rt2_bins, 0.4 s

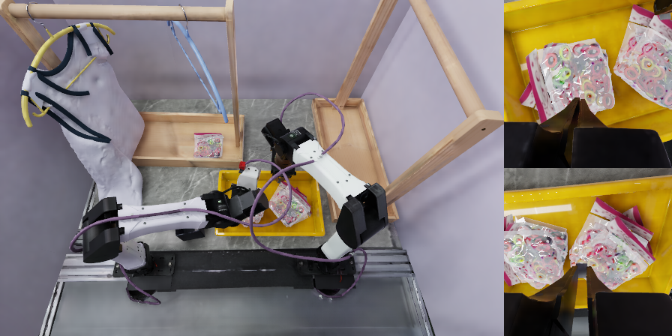R 266 -150 141, 24 -1 -97, -8 -100 -1, 10. L 186 -42 130, 68 -26 -69, -27 -96 9, 2. Camera -123 -39 936, 47 -2 -88, -1 -100 1

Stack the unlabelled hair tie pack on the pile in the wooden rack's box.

0 129 129 128 128 128 128 254 126 134 125 145 149 146 251
